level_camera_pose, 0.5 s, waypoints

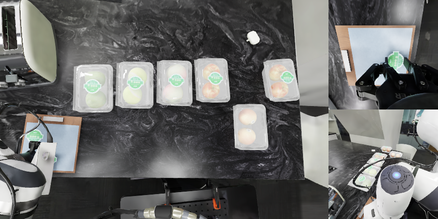R -341 677 -97, 3 100 0, -7 1 -100, 48. Camera 700, 11 99 13, 99 -11 0
R415669226503600500493501400048

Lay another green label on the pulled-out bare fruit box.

R424646227502600500451501413008
